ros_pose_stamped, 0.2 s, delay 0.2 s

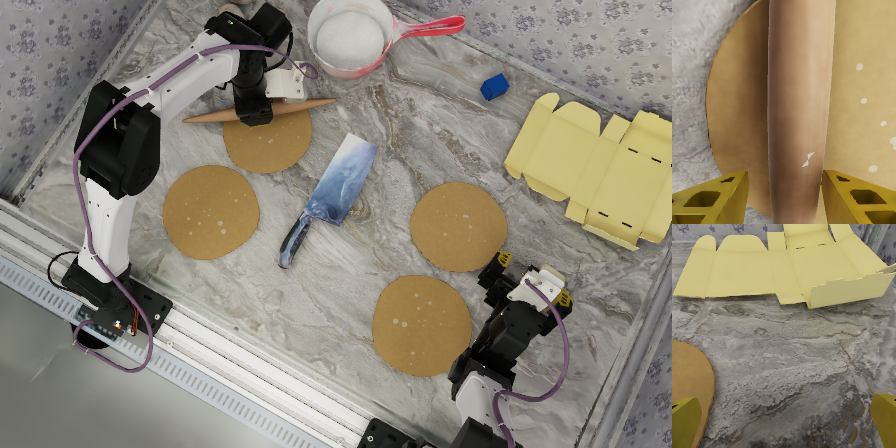R 375 -332 68, 89 -14 -44, -13 -99 5, 93. L 431 258 29, 1 0 -100, -80 -60 -1, 39. Camera 104 -94 1062, 18 10 -98, 48 -88 0
right_pose: {position: {x: 0.3754, y: -0.3319, z: 0.0684}, orientation: {x: 0.847, y: -0.042, z: 0.526, w: 0.058}}
right_gripper: {position: 0.0930}
left_pose: {position: {x: 0.4309, y: 0.2577, z: 0.0287}, orientation: {x: -0.895, y: 0.445, z: -0.006, w: 0.003}}
left_gripper: {position: 0.0390}

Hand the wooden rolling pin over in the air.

right_pose: {position: {x: 0.3755, y: -0.3319, z: 0.0686}, orientation: {x: 0.847, y: -0.042, z: 0.527, w: 0.058}}
left_pose: {position: {x: 0.4409, y: 0.2675, z: 0.0227}, orientation: {x: -0.896, y: 0.443, z: 0.002, w: -0.001}}
left_gripper: {position: 0.0383}
